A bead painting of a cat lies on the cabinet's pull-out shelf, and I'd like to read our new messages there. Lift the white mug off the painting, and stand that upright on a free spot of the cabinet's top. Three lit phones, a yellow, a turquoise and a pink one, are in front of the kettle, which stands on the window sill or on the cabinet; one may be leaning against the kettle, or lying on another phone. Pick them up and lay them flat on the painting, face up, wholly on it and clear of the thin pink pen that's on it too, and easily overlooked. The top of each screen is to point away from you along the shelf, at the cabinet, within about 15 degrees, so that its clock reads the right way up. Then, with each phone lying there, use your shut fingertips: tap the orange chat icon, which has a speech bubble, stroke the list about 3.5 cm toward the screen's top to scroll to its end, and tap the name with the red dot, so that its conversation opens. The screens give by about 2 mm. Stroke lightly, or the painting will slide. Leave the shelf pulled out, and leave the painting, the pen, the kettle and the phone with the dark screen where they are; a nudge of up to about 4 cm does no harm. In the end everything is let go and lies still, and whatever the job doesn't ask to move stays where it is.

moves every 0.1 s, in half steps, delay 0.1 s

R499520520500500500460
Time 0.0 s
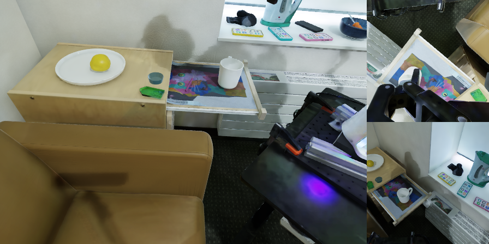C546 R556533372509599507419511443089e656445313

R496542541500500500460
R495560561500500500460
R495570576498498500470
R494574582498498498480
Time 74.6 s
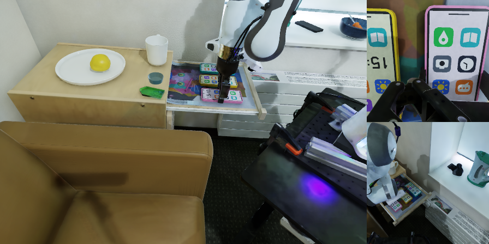C546 R545631412500600497493497400073e591467391

hold
hold
R500498500500500500514
R500496500500500500509
R500496500500500500509
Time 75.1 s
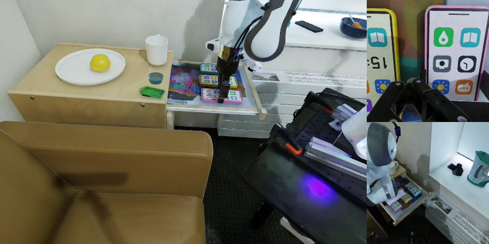C546 R545631412500600497493497400076e591467391

hold
R502476498
R504454497
R504432497
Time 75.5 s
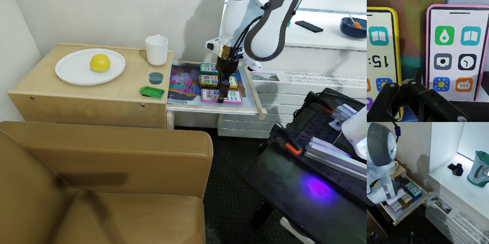C546 R545630412500600498493498400082e592466391

R509416495
R517424491
R523436488497500494500
R520452483497500492460
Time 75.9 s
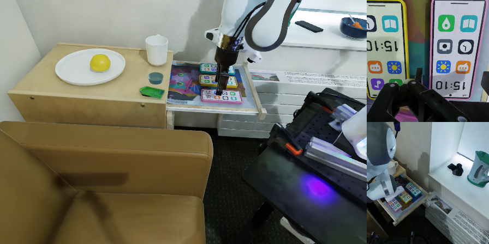C546 R542622414498600499493499400082e596461388

R515462477495498493460
R508476474495498495460
R502486475495498495460
R505498477495500495460
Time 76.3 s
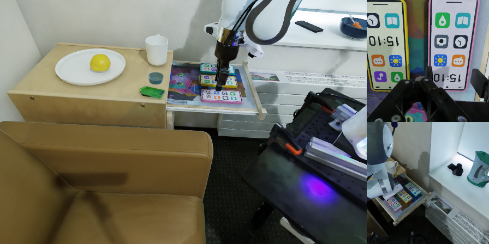C546 R541617413498600500493499400053e598458386

R505506479495500495460
R505514479495500495462
R503522481495502495473
R504528485495502495483
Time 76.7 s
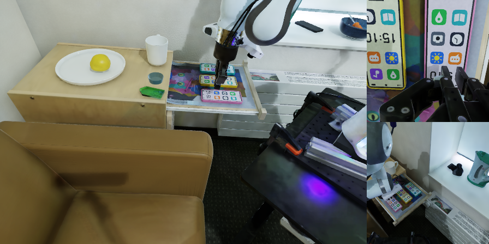C546 R540618411498600499494499400012e597458386

R505532491497502494493
R501538496
R500542498
R498546498
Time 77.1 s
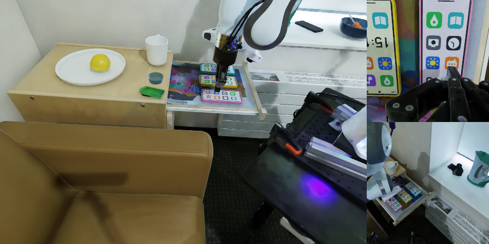C546 R541621410500600498493498400000e595460386

R498550498
R500546500
R500542500
R498530500
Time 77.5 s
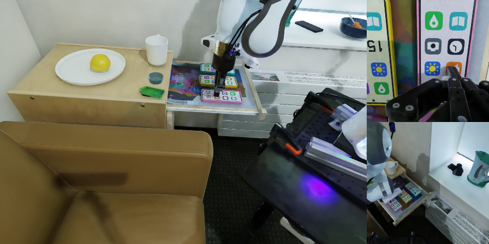C546 R541627409501600498493498400000e591464388

R498520500
R504520499
R506520501
R506518501
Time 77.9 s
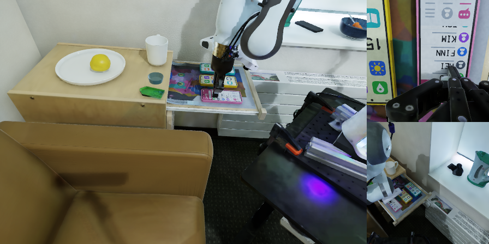C546 R540628409500600499493499400000e590465388

R506518501
R506500501
R506482501
R515470504
R523460505
R539464506
R557472503
R571482501
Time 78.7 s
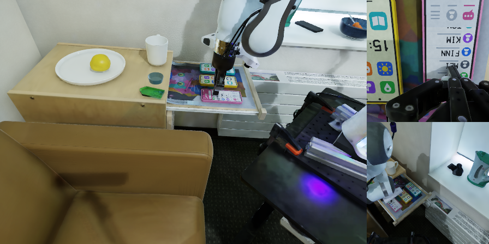C546 R541626412499600499491499400000e592464388

R575486501498494498500
R559500499498494498500
R538510496
R521518493498494500500
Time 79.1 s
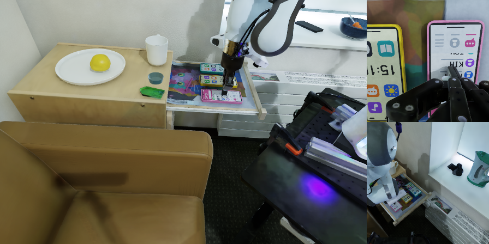C546 R550627413501600498490498400000e595463390

R509524493498494502500
R505520493498494502500
R509518493
R513518492
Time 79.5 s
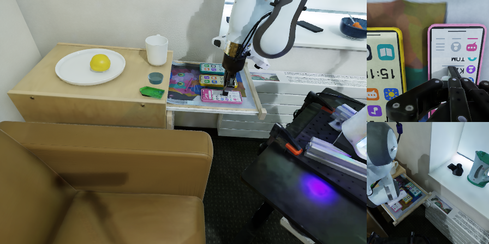C546 R550628413500600498491498400000e594464390

R513518492
R513518492
R513518492
R501518494
R489518494
R477518495
R467518497
R463518498
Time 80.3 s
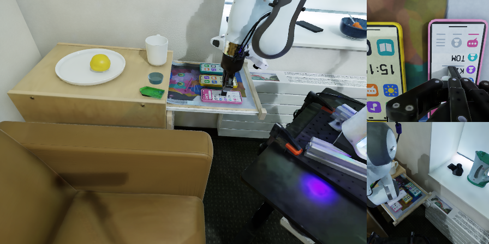C546 R548628413499600499492499400000e594464390

R461518498
R463518498495500495500
R463518498495502493500
R473502498495502493500
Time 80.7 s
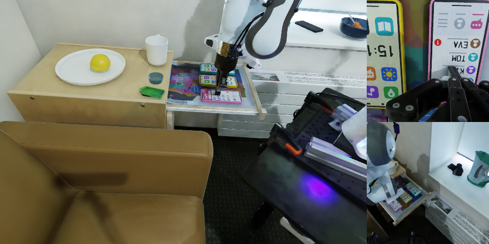C546 R542628413498600500494499400000e592465390

R477486495495502495500
R485470494495502497500
R491454493495502497500
R514450496
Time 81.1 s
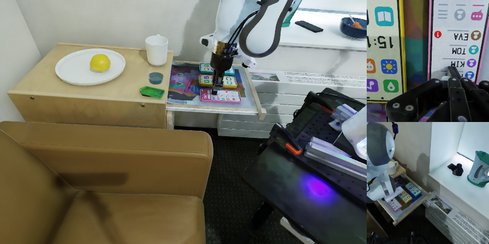C546 R539627413499600499494499400000e591466390

R532450497
R546454495
R543460489
R541466488
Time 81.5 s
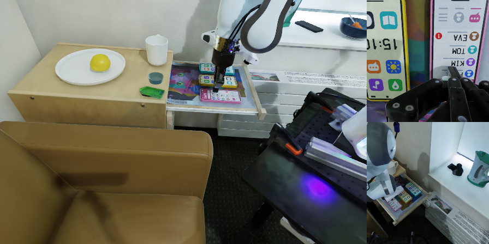C546 R541625414499600499492499400000e594464389

R534470487
R532474487
R531476489
R529476491
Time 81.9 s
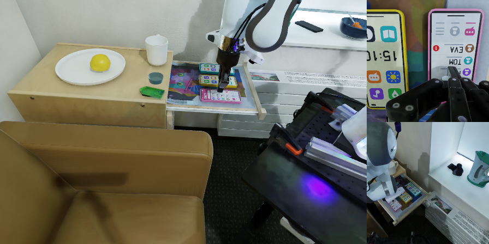C546 R545624413500600498492498400000e596462389

R529476493
R526476496
R520474497
R514474498
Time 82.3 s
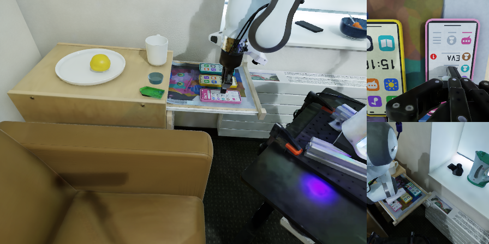C546 R548624412501600497491497400000e596462389

R510474498
R508474499
R508474499
R508478499
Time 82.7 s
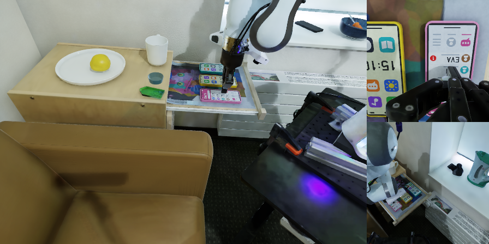C546 R548624412501600497492497400000e597461389

R506482497
R501490496
R499498496
R497502496
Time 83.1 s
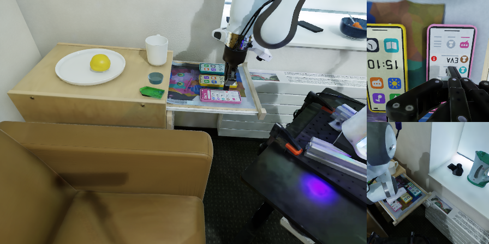C546 R550621413501600498493498400000e599459387

R498504498
R498504500
R498506500
R498506502
